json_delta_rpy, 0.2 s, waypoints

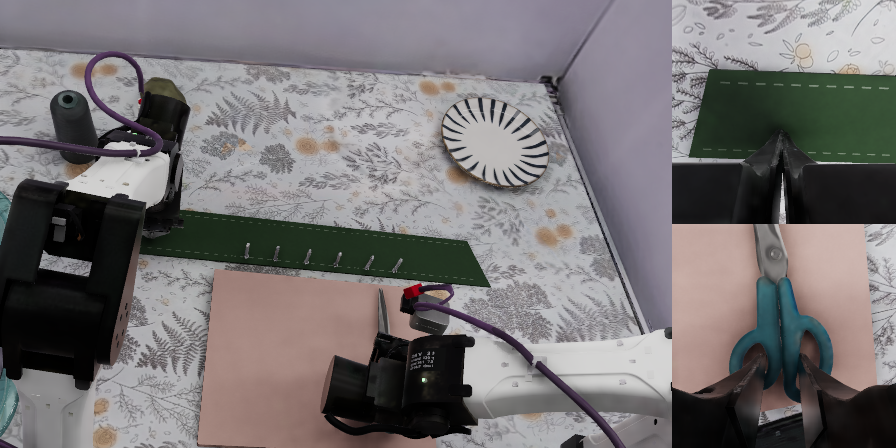R 142 -75 43, 53 -20 -83, -35 -94 1, 27. L 408 215 20, 40 -3 -92, -9 -100 -1, 0. Camera -112 203 858, 52 -25 -82, -13 -97 22

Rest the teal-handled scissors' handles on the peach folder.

{"right": {"position": {"x": 9.2, "y": 2.0, "z": -0.9}, "rotation": {"roll": -0.7, "pitch": -3.2, "yaw": 0.3}, "grip": 0.00}, "left": {"position": {"x": 2.4, "y": 0.0, "z": -8.2}, "rotation": {"roll": 0.1, "pitch": -0.3, "yaw": 0.0}}}
